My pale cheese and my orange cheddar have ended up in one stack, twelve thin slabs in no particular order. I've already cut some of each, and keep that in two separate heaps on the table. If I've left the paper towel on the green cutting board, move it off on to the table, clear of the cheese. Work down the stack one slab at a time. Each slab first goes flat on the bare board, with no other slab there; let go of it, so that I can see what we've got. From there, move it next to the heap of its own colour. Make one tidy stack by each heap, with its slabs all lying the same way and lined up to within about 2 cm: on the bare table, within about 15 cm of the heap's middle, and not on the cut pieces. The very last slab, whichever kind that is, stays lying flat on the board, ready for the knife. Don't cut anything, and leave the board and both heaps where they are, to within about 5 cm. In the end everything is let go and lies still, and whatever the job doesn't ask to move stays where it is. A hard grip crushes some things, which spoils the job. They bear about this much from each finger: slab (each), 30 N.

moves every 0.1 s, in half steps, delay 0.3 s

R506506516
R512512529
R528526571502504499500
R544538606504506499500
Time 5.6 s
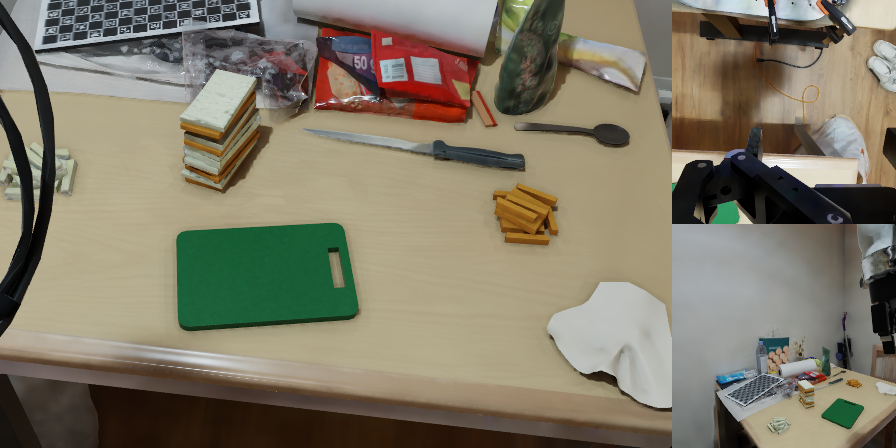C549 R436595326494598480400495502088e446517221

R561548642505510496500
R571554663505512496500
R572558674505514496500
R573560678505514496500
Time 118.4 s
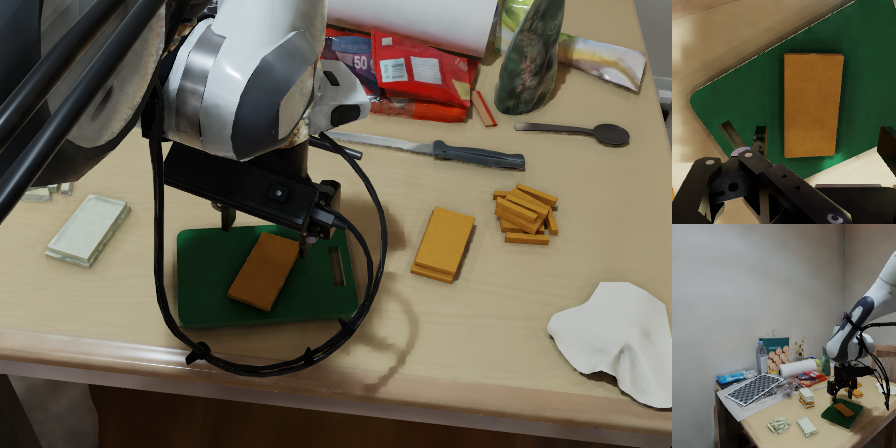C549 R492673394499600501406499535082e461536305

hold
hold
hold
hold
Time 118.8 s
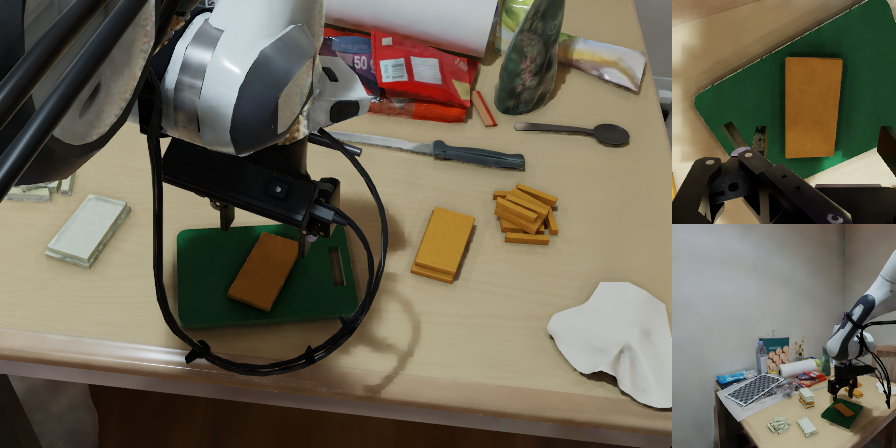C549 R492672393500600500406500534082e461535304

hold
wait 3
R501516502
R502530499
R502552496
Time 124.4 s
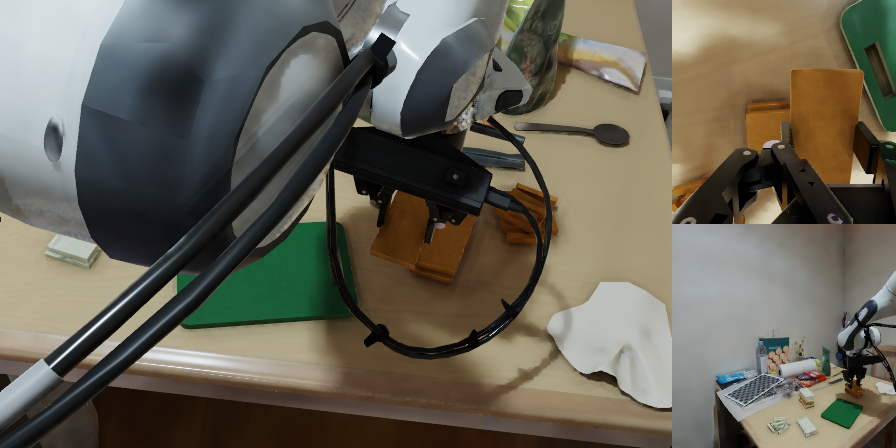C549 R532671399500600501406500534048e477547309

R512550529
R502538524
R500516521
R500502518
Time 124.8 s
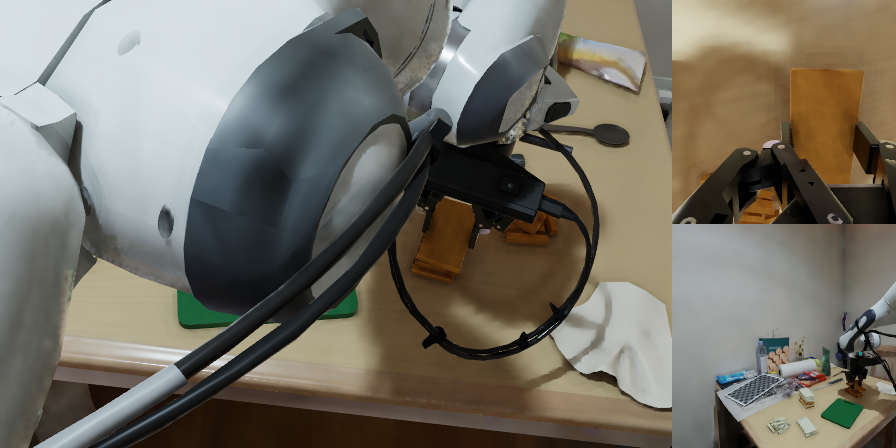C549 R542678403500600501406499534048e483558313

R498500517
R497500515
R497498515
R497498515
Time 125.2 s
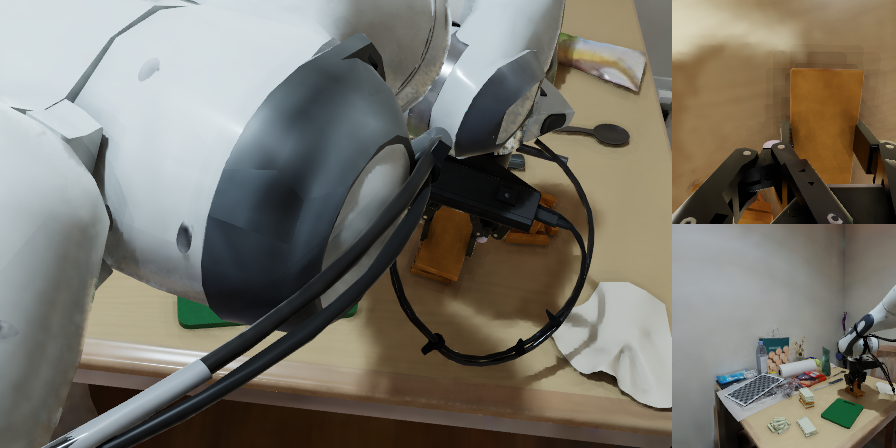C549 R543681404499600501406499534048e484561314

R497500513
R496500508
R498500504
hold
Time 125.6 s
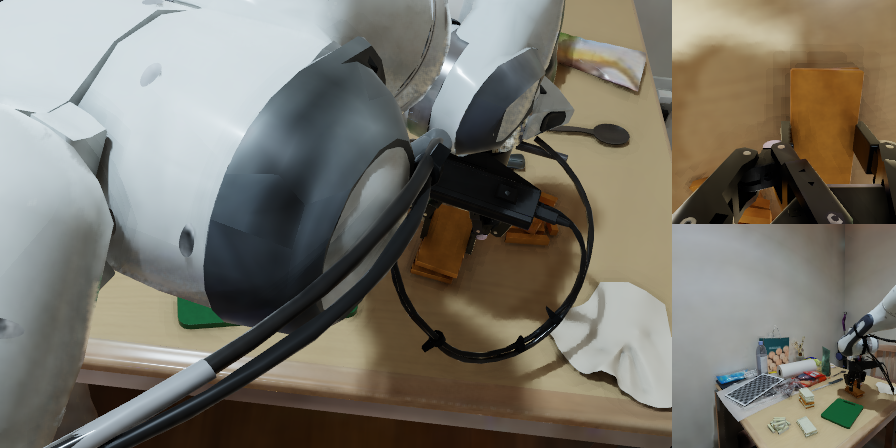C549 R543681405499600501406499534048e484562315

hold
hold
hold
hold
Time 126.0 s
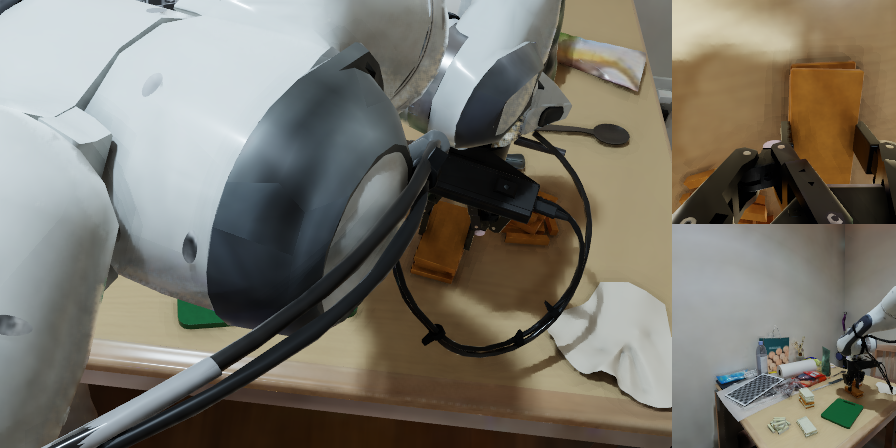C549 R542681406499600500406499533048e484564315

hold
hold
hold
hold
hold
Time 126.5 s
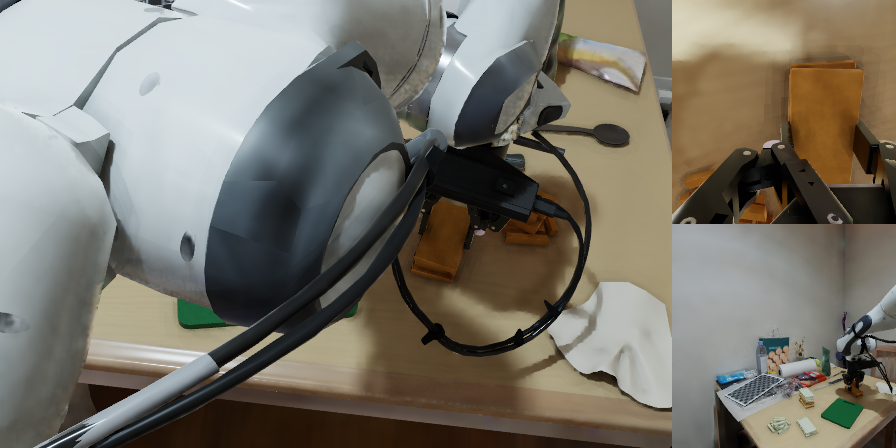C549 R542681406499600500406499533048e484564316

R500500497500500500535
R500500497500500500535
R499500498500498500534
R499498498500498500524
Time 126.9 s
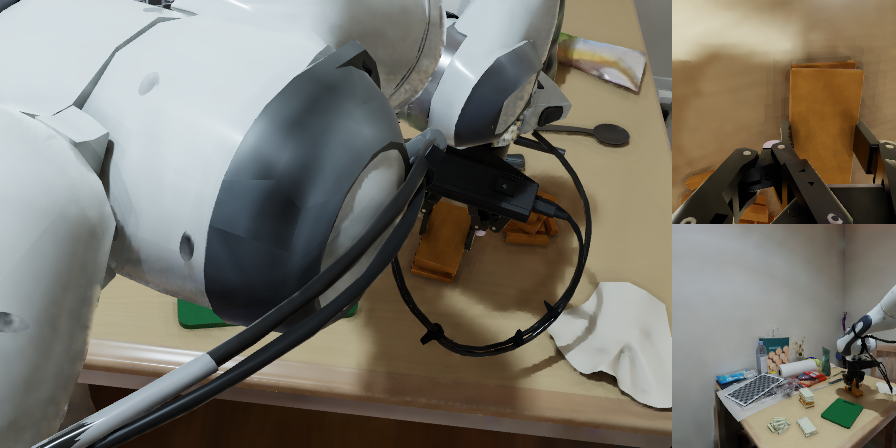C549 R543681406499600500406500534048e484564316

R497498500500498500514
hold
hold
hold
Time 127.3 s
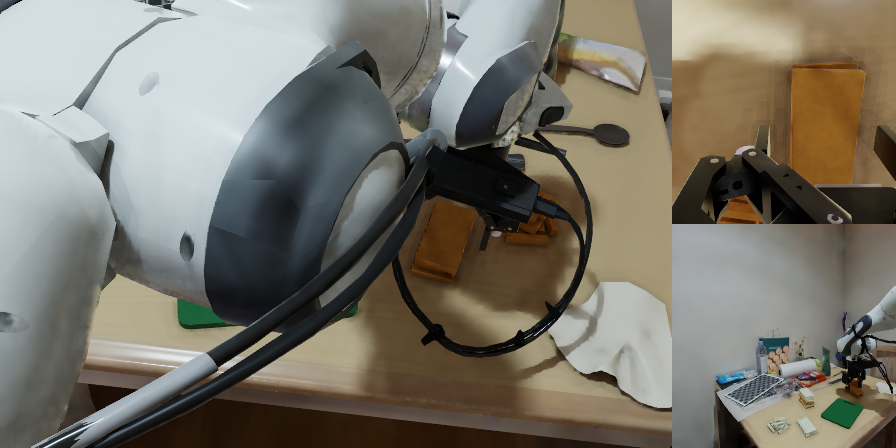C549 R543681406500600500406500534080e484564316

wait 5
R500482497
R500466497
R472438510
R443416522500500500500
R397420539499502498500
R360434551499506498500
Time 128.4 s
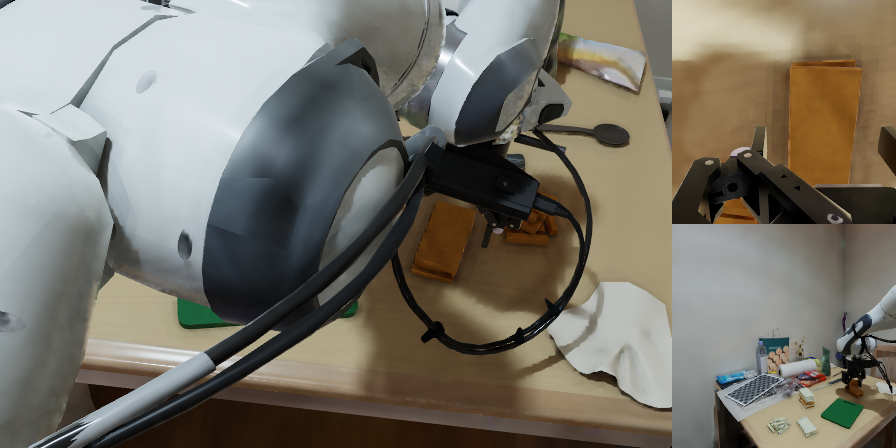C549 R542680406500600500406500533082e483563316

R340452555497508500500
R336466556497510500500
R343472555496512498500
R349474556497512497500
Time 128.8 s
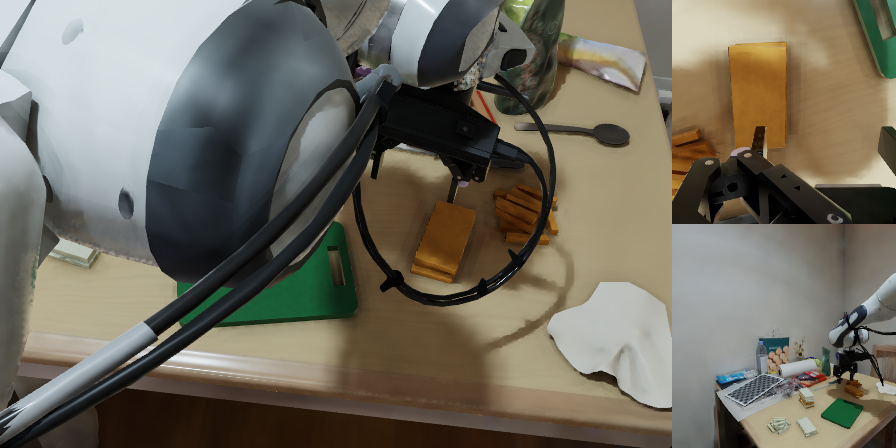C549 R528669414499600501405499533082e477557316

R354476559497512497500
R357476562499510498500
R371488564499510498500
R385500562500510497500
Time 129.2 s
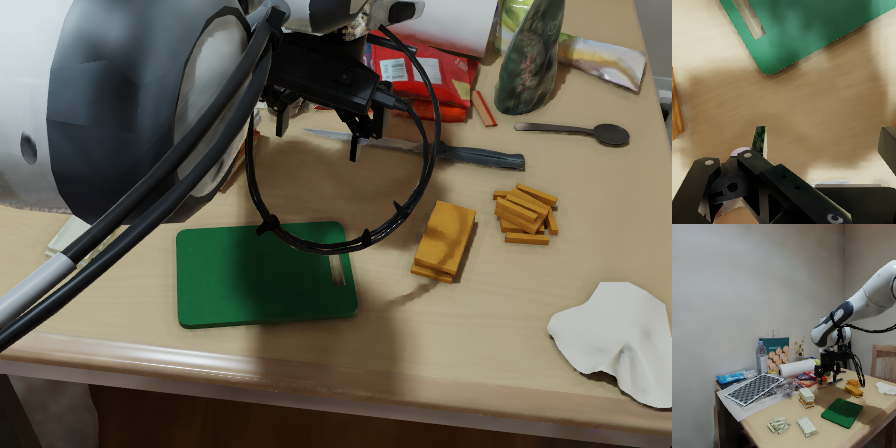C549 R502666423499600500406499535082e466555318

R427532550499508496500
R462560539499508496500
R493566526499506496500
R511560522500506497500
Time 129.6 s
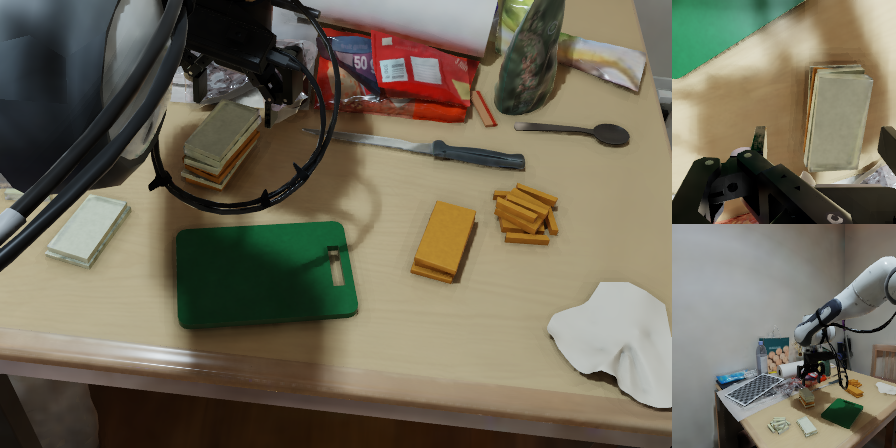C549 R479663431498600500407498537082e458556320

R515538524503506497500
R515518527505506496500
R513508528506506498500
R512504527506506498500
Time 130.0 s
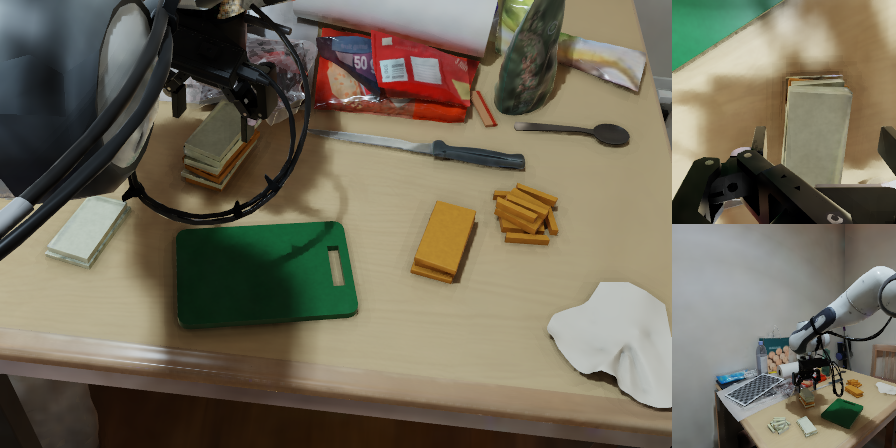C549 R475671432499600497407500538082e456561323

R512504524505506496500
R511506522505504496500
R511508519
R507508515
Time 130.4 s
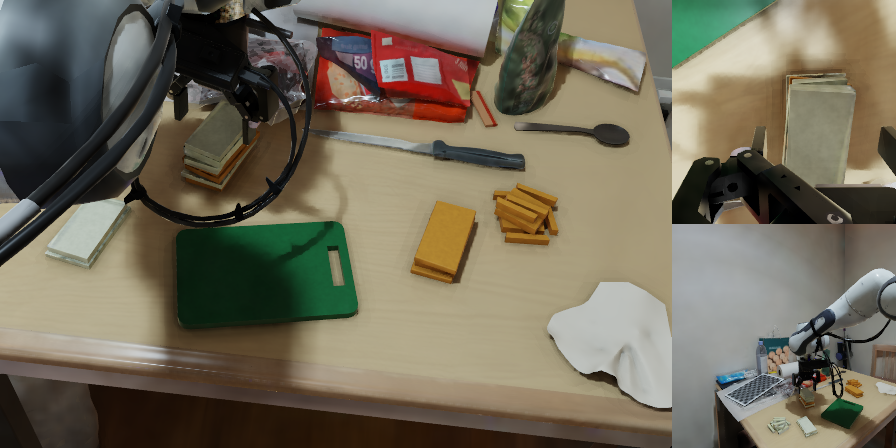C549 R475671432499600498408500538082e456562323

R502506509
R499502506
hold
R497496500
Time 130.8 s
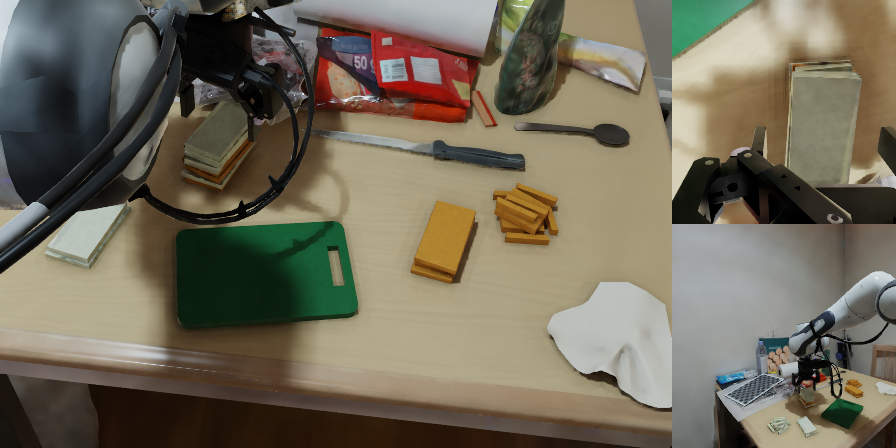C549 R477672435501600499408501540082e457564324

R497496497
R499498496
R499498496
R501498494
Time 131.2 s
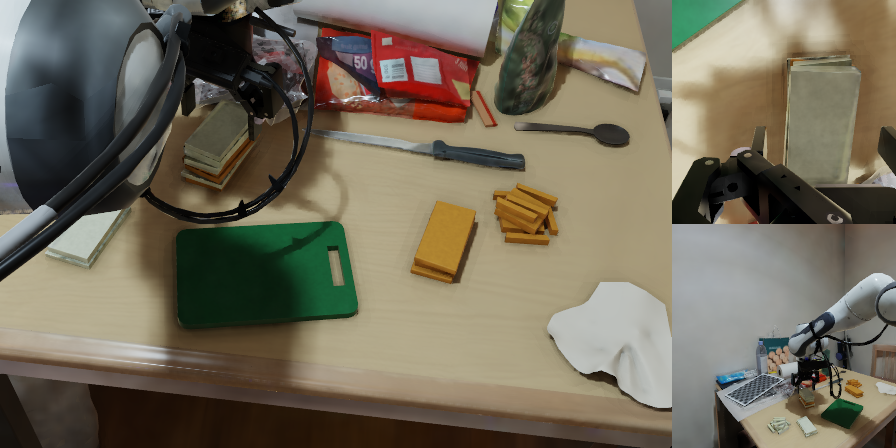C549 R477672436501600500408501540082e457565324

R499498496
R499498496
R499498496
R499498496498500501460
R499498496498500501460
R499498496498500501460
R499498496498500501465
R499498496498500501475
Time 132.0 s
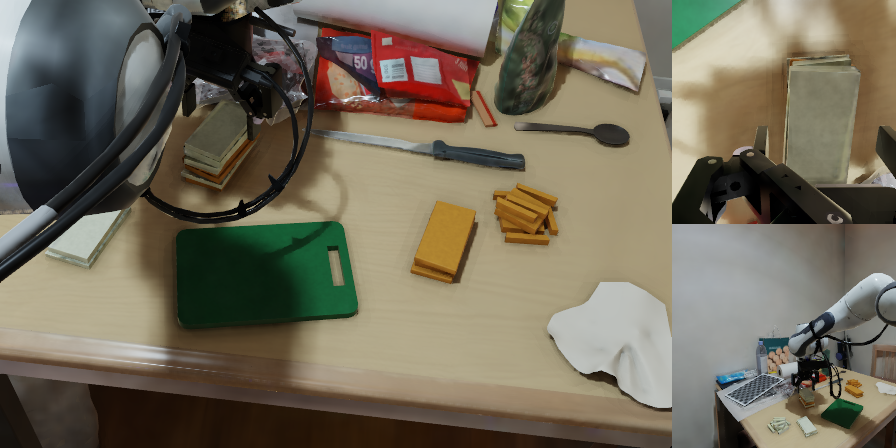C549 R477672436501600500408500540075e457565324

R499498496498500501486
R499498496498500501488
R499498496498500501488
R499498496498500501489
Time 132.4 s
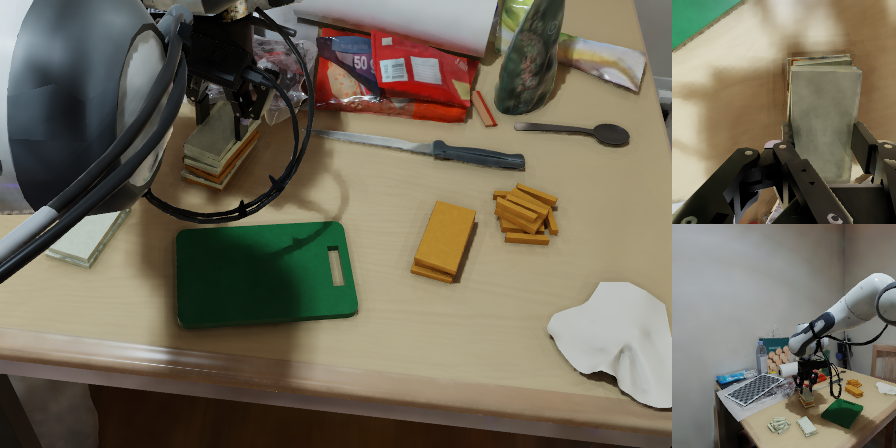C549 R477672436500600500408500540046e457565324

R499498496
R499500496
hold
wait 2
R497500500
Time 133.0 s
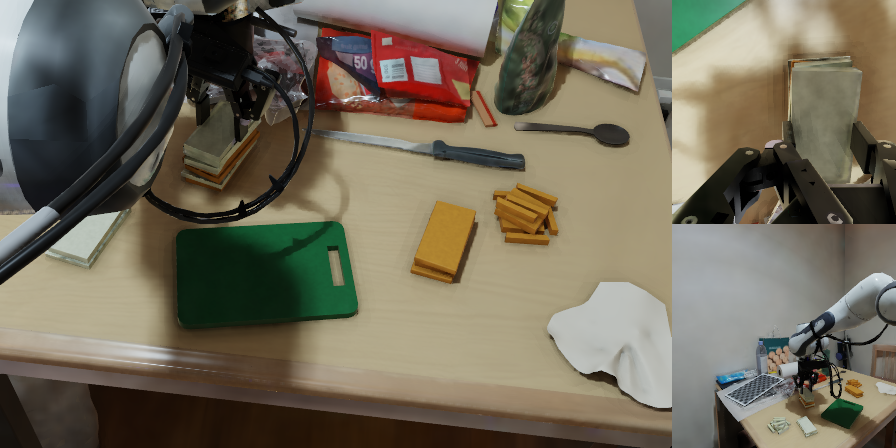C549 R477672435500600499408500540045e457565324

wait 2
R497488500
R497476500
R498460501
R498448501
R500452500
R500460500
R502478499
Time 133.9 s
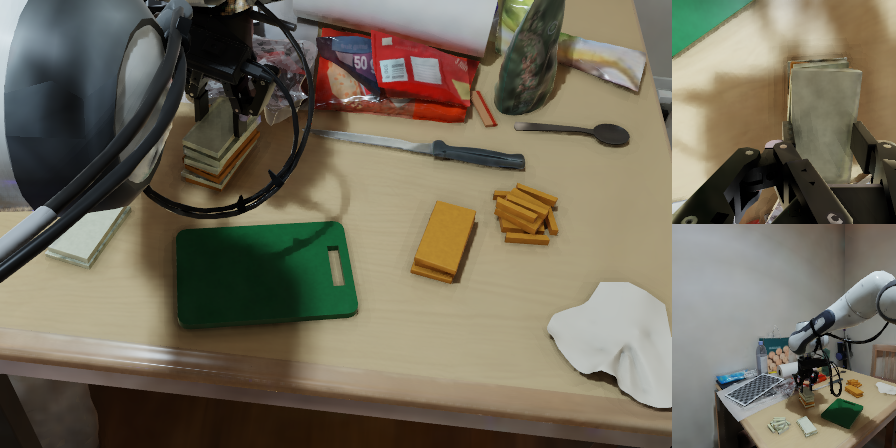C549 R476669435500600499408500540045e457563324

R502490499
hold
hold
hold
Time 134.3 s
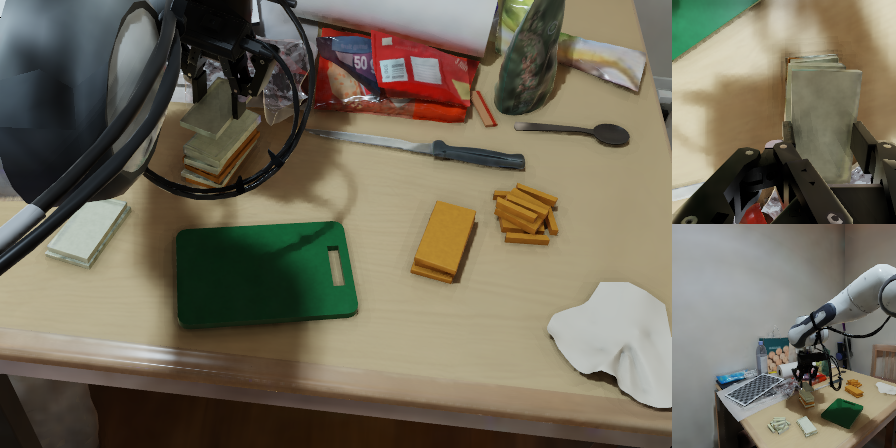C549 R476663435500600499408500540045e457561323

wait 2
R508502485
R516502469
R531506428
R545510395504496499490
R555516360504494499490
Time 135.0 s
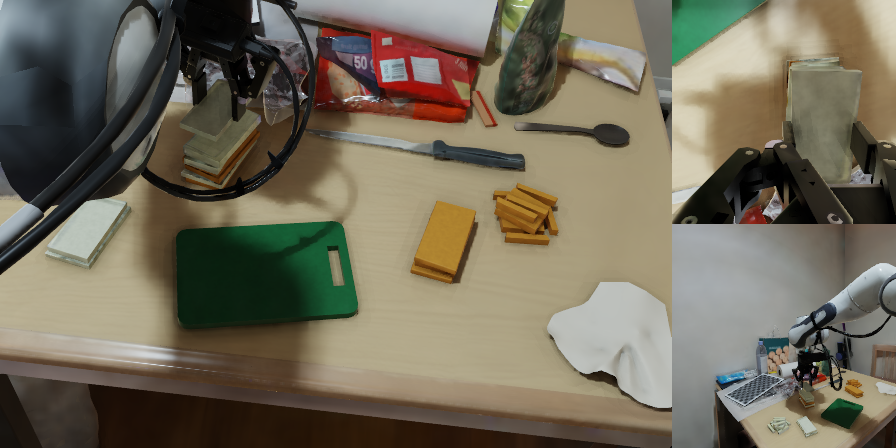C549 R476664434499600498408500540045e457559322

R559520336504494499490
R553528336504494499490
R545534345504494499490
R534544372504496499490
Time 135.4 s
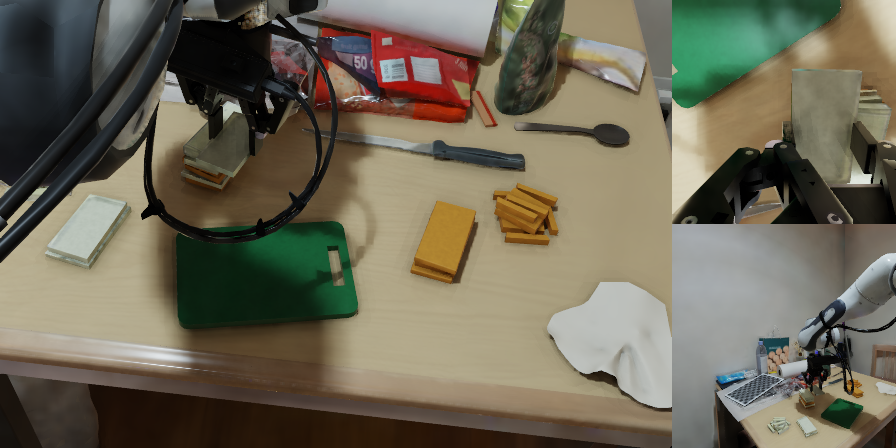C549 R483667421500600498408500539045e459550316

R526550400504496499490
R517554442506496501490
R511554473507496499490
R507544496507498499490
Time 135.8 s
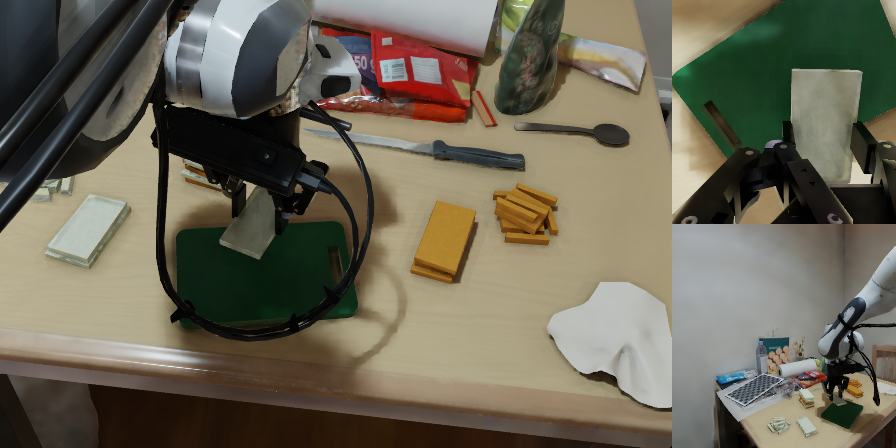C549 R490674398500600497407501538045e461540308

R506536513507498499490
R507526520507498499490
R508518525507498499490
R508514525506498498490
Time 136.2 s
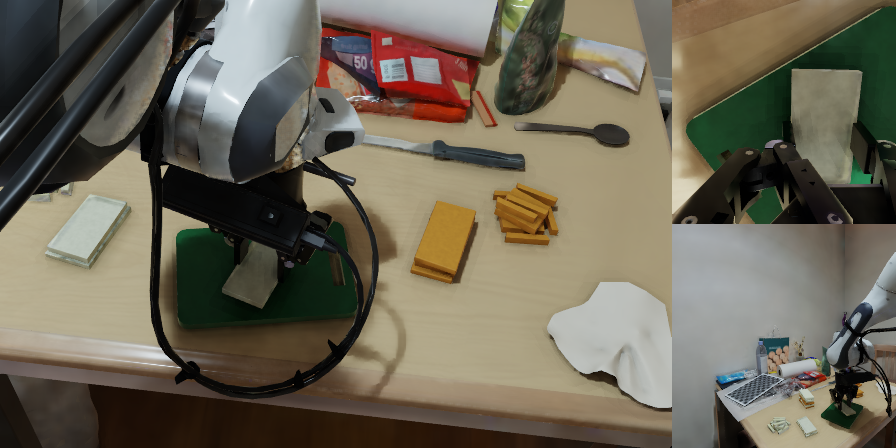C549 R491680390499600497407501537045e462539307

R508512525506498498490
R508512525506498498537
R508512525506498498537
R507510520504498499536
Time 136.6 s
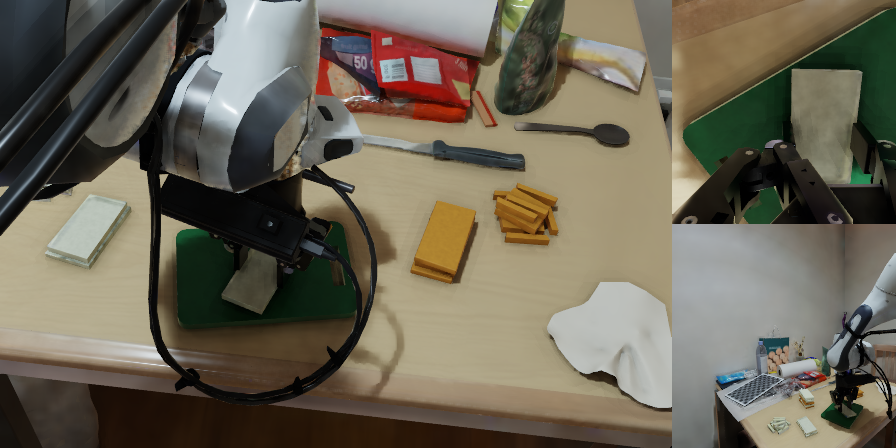C549 R491682390499600497407501537045e462540308

R504508517503500500526
R503506513501500502516
R502502509500500500506
R501500504
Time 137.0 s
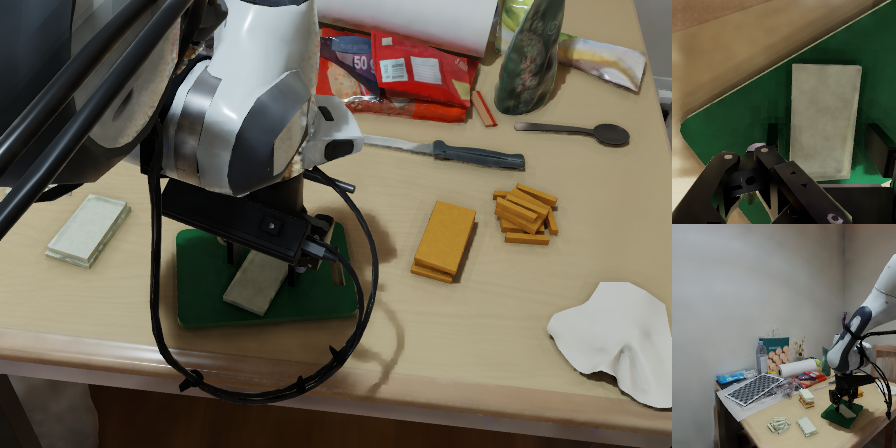C549 R492683391500600499407501537071e462540309

hold
hold
R499498496
R499498496
